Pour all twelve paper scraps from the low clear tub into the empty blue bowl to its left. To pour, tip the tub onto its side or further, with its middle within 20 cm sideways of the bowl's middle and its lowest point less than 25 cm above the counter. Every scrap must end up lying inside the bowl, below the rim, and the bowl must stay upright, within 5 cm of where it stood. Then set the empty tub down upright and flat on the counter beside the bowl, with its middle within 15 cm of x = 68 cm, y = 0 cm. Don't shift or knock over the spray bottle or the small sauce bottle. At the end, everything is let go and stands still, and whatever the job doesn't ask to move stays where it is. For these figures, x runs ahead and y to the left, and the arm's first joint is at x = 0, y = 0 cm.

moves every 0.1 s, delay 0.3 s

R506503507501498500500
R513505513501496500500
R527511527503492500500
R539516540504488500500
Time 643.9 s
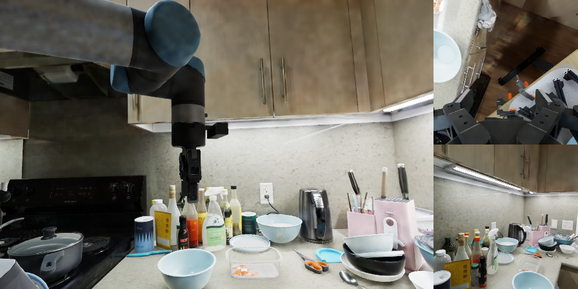C496 R487527366499600500528500404085

R552523553506484500492
R562528563507481499492
R568532569508479499488
R572535572508478499488
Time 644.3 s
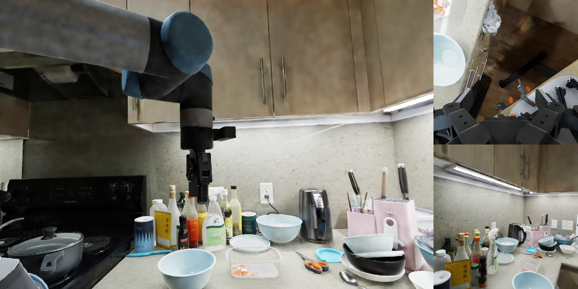C496 R493529371499600502534502406085

R573538573508476499489
R574540574508475499492
R573543573509474499490
R573545573509474499492
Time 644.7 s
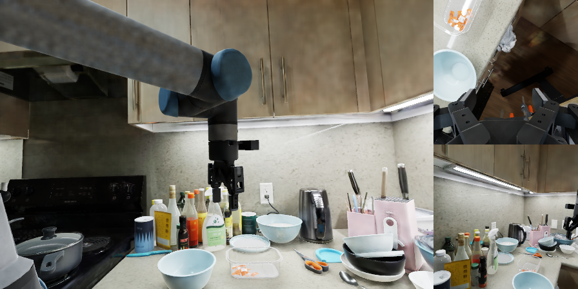C496 R509536387499600508549507413076

R572547572510473499489
R572549571510472499490
R571552570511469499488
R571554569512468499489
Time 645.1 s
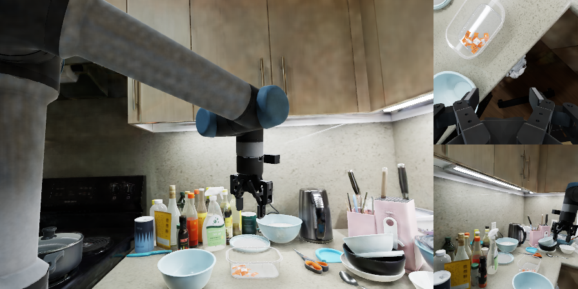C496 R527545404497599515566513426068

R568558568513464499487
R566562567514461499489
R554561559515459499492
R543559552515459499494
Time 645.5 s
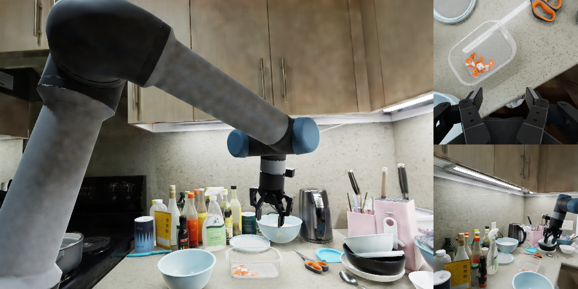C496 R544557422494597522582518446058

R528549538513464499500
R517539526511470499500
R509527515507480499500
R504517508504488500500
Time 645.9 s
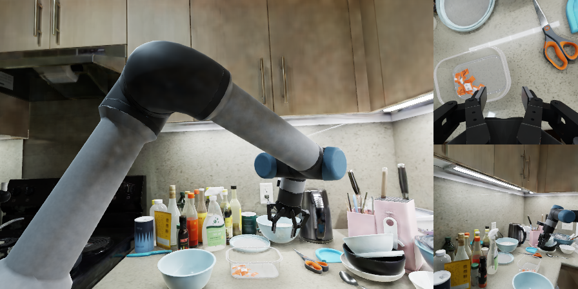C496 R558571437486594530595522479049

R502510503502494500500
R501506501501497501500
R500504500
R500504499
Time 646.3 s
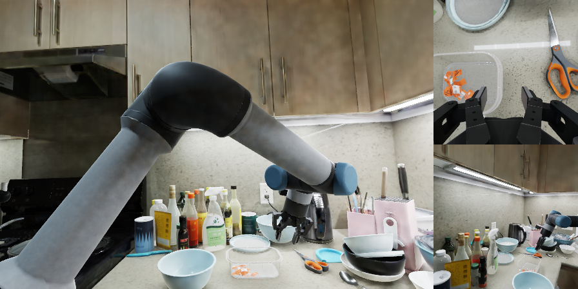C496 R561578442480592534598521499048

R500503499
R500502499
hold
hold
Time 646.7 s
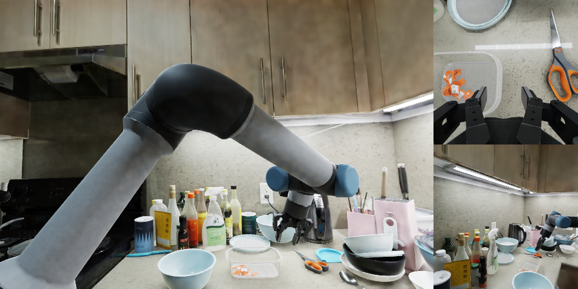C496 R561578442479592534598521502048

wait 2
R494507501
R489514503
R484528507
R481539512500501499500
R482545515
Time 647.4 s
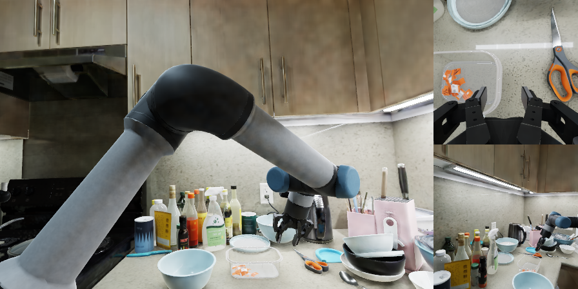C496 R561579442479592534598522502048

R483546516
R486539514500500500483
R489531511500500500483
R492521507500500500468
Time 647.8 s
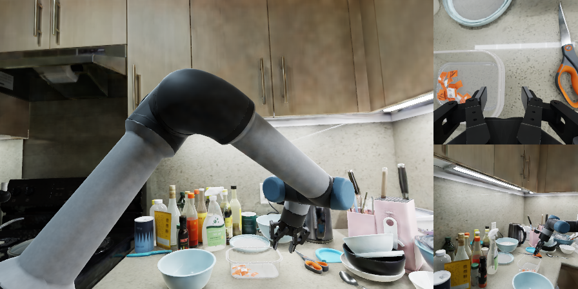C496 R558587444480592534598522501048

R494514505499500500468
R495508503499500500470
R496505502499500500479
R496503501500499500477
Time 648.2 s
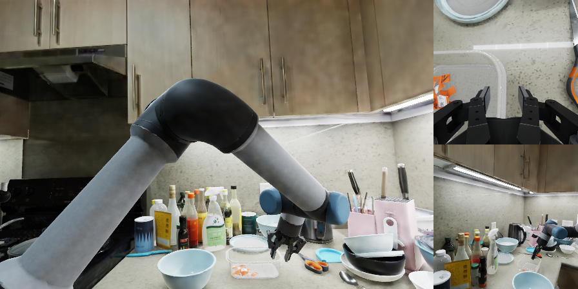C496 R556594447480592535598521500036

R497502501500499500484
R497502501500499500488
R498502501500500500490
R498501500500500500492
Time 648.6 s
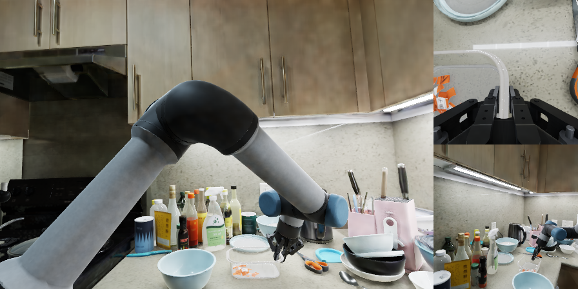C496 R555596447480592534598521500011

R499501500500500500492
R499500500500500500492
hold
hold
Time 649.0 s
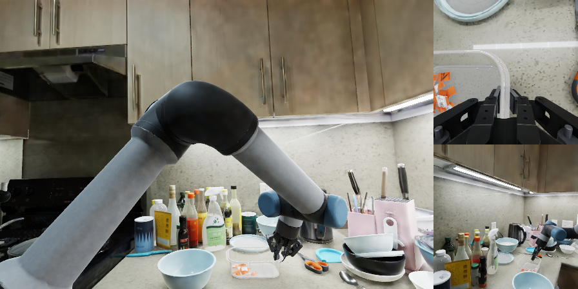C496 R555596447480592534598521501008

R499492499
R499485499
R497466498500499496492
R495449497500499493492
R488429495500497486492
R481415493500496480492
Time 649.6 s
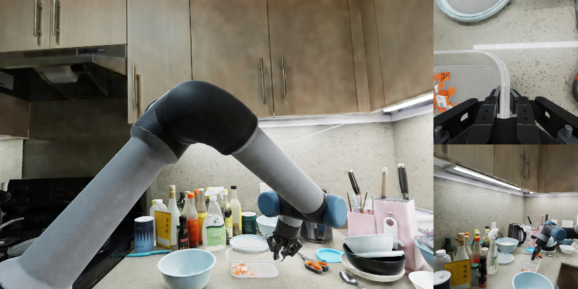C496 R554595447480592534598521501008

R471408491500494474492
R463404491501492469492
R459411491502491468492
R457419493502490468492
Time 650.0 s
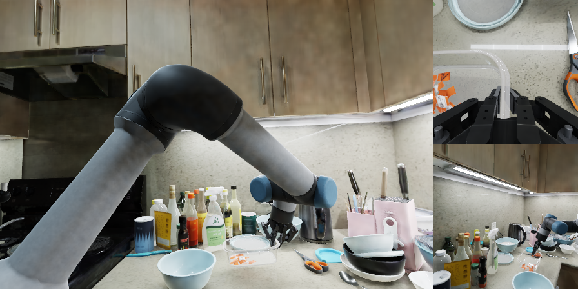C496 R552582446488594533599512503008

R462435494503491473492
R467448496503492477492
R477464497502494484492
R486476498502496490492
